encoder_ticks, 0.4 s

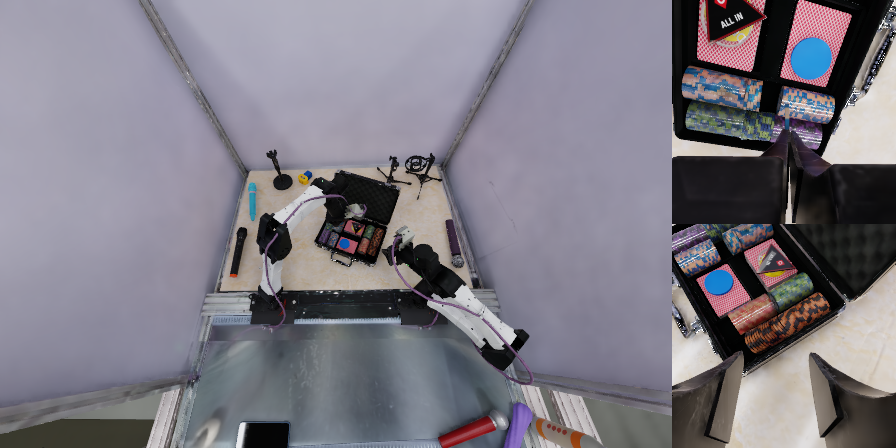R joints 40 16 22 -27 6 1, 181 -179 155, 77 51 -37, 56 -83 1, 55. L joints -38 117 108 -73 19 59, 303 32 133, -12 -34 -93, -98 16 7, 2. Camera -167 5 978, 49 3 -87, -1 -100 -4
2502,2228,2295,1739,2119,2060,55,1612,3374,3274,1213,2267,2717,2

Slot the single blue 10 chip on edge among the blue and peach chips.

2504,2234,2298,1739,2119,2062,56,1604,3331,3190,1271,2223,2879,0
